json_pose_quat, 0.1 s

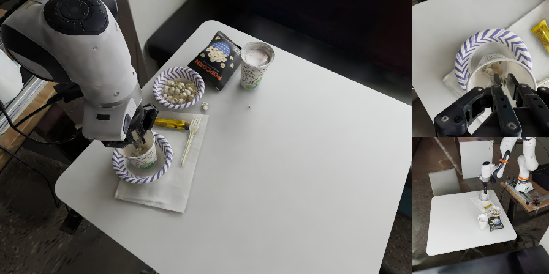R 465 -14 102, -1 0 -100, 45 89 -1, 17. Camera 712 -207 653, -17 42 -89, 92 38 1
{"arm": {"position": [0.465, -0.014, 0.102], "rotation": [0.005, -0.231, -0.973, 0.002], "gripper": 0.017}}

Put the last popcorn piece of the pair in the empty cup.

{"arm": {"position": [0.462, -0.017, 0.099], "rotation": [0.003, -0.227, -0.974, 0.000]}}
